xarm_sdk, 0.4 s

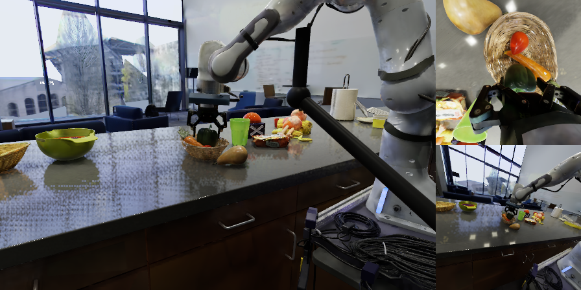R 578 224 60, 9 0 -100, 65 76 6, 87. Camera -225 815 279, 76 -61 -24, -63 -78 0
arm.set_servo_cartesian([578.3, 223.8, 60.3, 176.8, 4.1, 139.2])
arm.set_gripper_position(849)

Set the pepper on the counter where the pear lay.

arm.set_servo_cartesian([577.3, 223.0, 60.1, 177.1, 4.0, 139.2])
arm.set_gripper_position(417)
